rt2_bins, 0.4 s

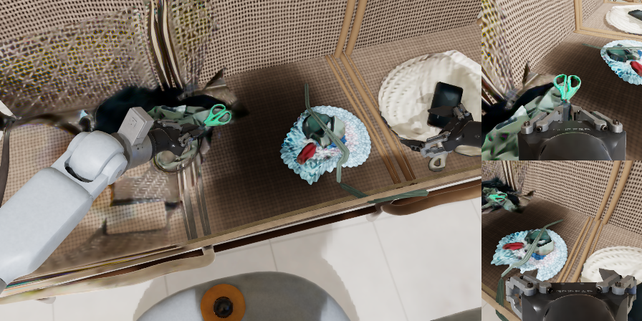R 435 -492 131, 61 38 -69, 52 -85 0, 101. L 580 -40 64, 38 -67 -64, -87 -49 0, 14. Camera 79 -11 994, 39 -10 -91, -25 -97 0

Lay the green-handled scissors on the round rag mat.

0 128 128 128 128 128 128 0 109 86 128 129 129 119 255
